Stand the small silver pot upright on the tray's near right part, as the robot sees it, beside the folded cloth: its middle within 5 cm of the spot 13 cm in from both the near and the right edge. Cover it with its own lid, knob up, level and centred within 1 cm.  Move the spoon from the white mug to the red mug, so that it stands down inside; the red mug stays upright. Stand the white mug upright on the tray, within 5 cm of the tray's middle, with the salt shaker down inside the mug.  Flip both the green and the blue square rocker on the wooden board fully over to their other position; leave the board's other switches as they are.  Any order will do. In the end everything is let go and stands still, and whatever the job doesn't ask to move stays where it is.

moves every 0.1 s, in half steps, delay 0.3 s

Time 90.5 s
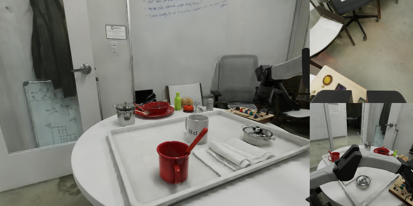C514 R641566462532570564581515444000

R501476510506500498500
R500492506
R499500504
R499500504
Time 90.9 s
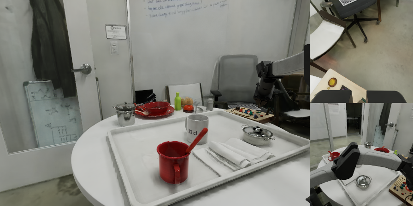C514 R641560463532567567581516444000

R499500504
R499502504
R501508502
R500514500
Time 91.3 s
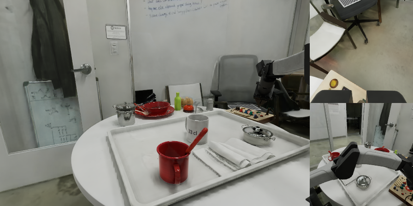C514 R641559463532567567581517444000

R499520496
R499520496
R499520496
R494518508501502498500
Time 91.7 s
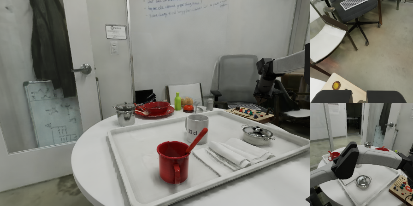C514 R641557464532565568581517445000

R489516518507502494500
R484514532512504490500
R481512533513504488500
R474514531511504486500
R473514527509504487500
R482512524509504487500
R489508520507504489500
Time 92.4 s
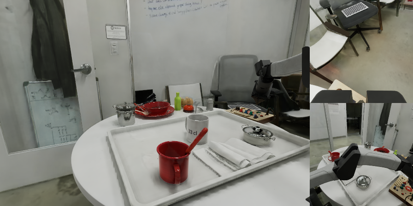C514 R640558470536558573582519445000

R494506516505504490500
R497510511504504493500
R495514506502502493500
R492520502
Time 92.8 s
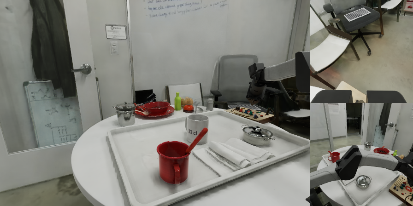C514 R637559473538554575582518445000

R493524498
R492530494493502498500
R491532492493502498500
R492530494493502498500
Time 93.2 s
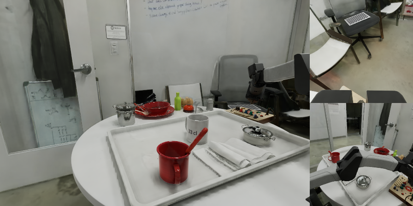C514 R638558475540550577582518446000

R493520496
R491516497
R491510498
R496504499
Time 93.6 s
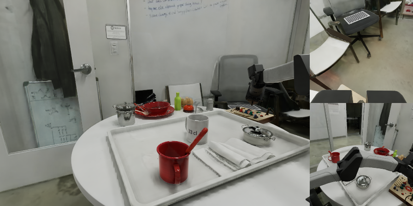C514 R638561474540552575582517445000

hold
R504502499
R504502499
hold
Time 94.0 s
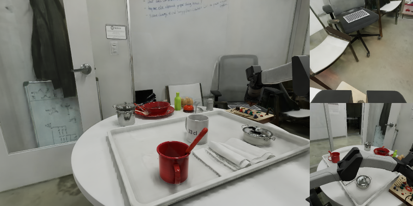C514 R636562474541552575582516445000

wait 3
R500506500500498500500
R496512501501496502500
R494518502
R493528498497494503500
R493534496495494504500
R493540496493494504500
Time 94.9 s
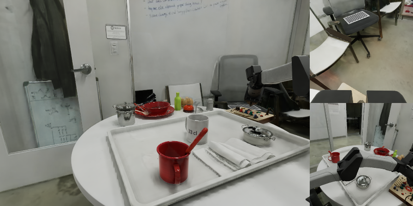C514 R636561474541551576582516445000

R493544496493494504500
R491540498495494504500
R490524501497494503500
R492524500497494503500
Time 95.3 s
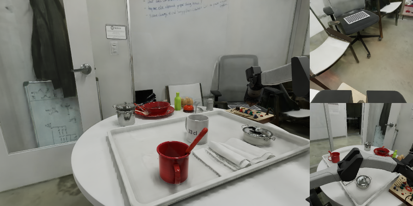C514 R636563474541552575582516445000

R492522500499494502500
R494522500497494503500
R493524498497496503500
R493522498497496503500
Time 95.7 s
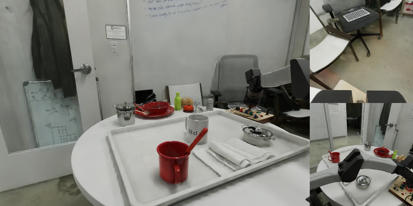C514 R636565474540552575582516445000

R493522496497496503500
R495522497497496503500
R494524495495496504500
R493522496495496504500
R493520496495496504500
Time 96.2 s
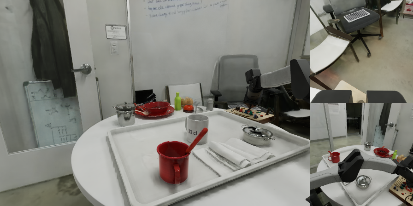C514 R636565475540552576582516445000

R494518495
R494518495
R494518495
R494516495
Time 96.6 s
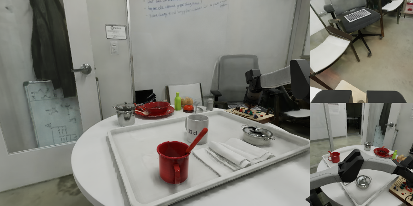C514 R636566475539552576582517446000

R497516497
R497516497
R499516496
R499516496
R499516496
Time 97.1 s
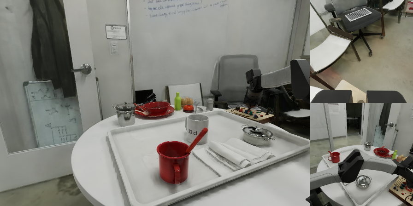C514 R636566475538552576583517447000

R499516496
R499516496
R499514496
R499516496
R499506496499500498500
R498496499
R498482501502500499500
R501466502504500499500
R499458502506500498500
R499448504508500498500
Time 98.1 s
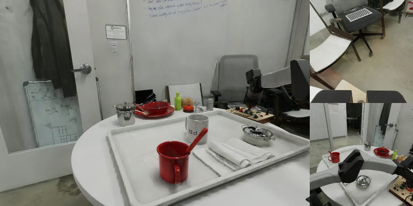C514 R635566475538552576583518447000

R499450504508500498500
R499450504508500498500
R499450504508500498500
R499450502508500498500
R499450502508500498500
R501452504506500498500
R502452506506502498500
R502452508508502498500
R503452510510502497500
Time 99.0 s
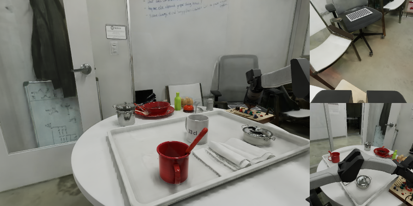C514 R635566475537552577583518447000

R503454511510502497500
R503456510510502497500
R503456510510502497500
R503460510510502499500
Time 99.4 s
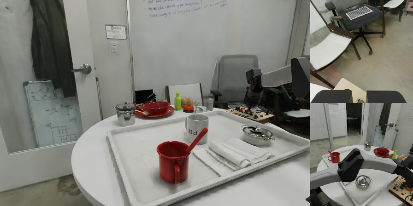C514 R635566474537554576583517447000

R502472508508502500500
R503490503
R502510499
R503516497
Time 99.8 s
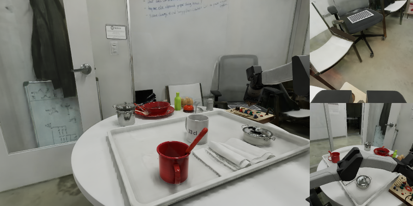C514 R635559476537550579584519449000

R503516497
R503516497
R503516497
R501516498
R501516498
R501516498
R501516498
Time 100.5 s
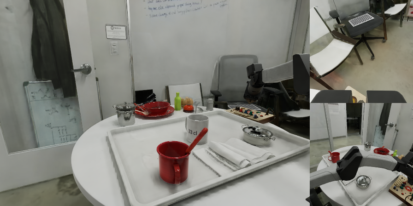C514 R635558476537549579583519448000

R498510488494500502514
R496504478490502503510
R492490459485502505525
R488458447485502507513
R484424446490502507527
R483402451494504508517
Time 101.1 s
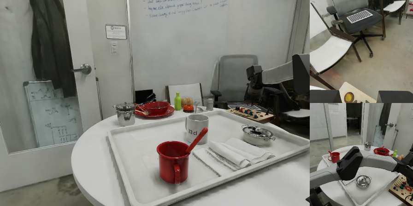C514 R635563473538553576583517447017

R481404449494504508527
R481420445490504509516
R484444453490502509517
R487458462492502509507
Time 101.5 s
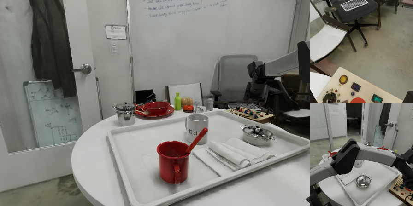C514 R633558463537563568582513444052

R489470478497502505505
R490474488
R492476494
R494474495
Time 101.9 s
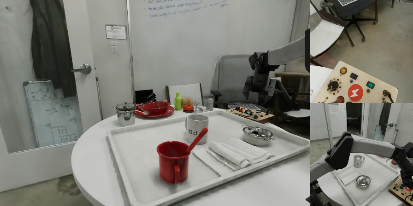C514 R632551456536569563580511441074

R494472495
R494472495
R495474497
R496482499
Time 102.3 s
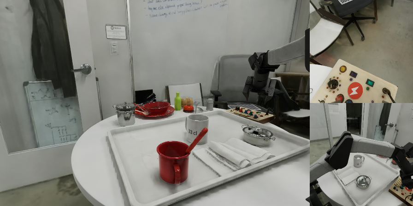C514 R631551455536569562580511441074

R496494499
R498504499
R498506499
R498506501
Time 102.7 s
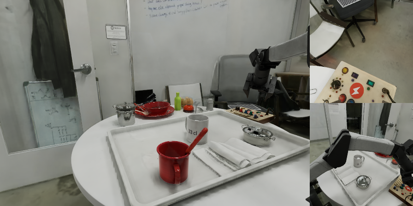C514 R631547455536568564580513441074

R498504501
hold
hold
hold
hold
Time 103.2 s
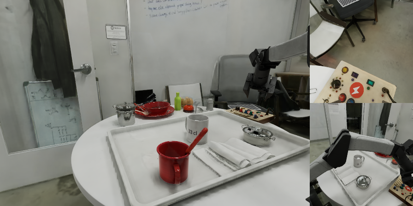C514 R631548455536569563580512441074

hold
hold
hold
hold
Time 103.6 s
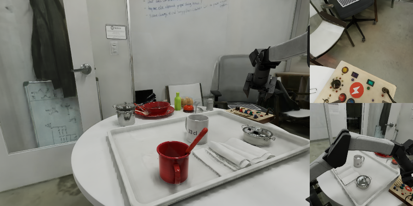C514 R631548455536569563580512441074

hold
hold
hold
hold
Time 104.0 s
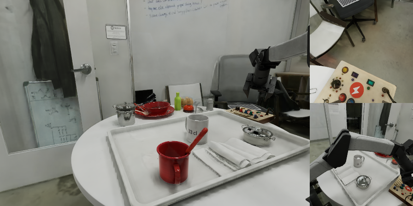C514 R631548455536569563580512441074

done
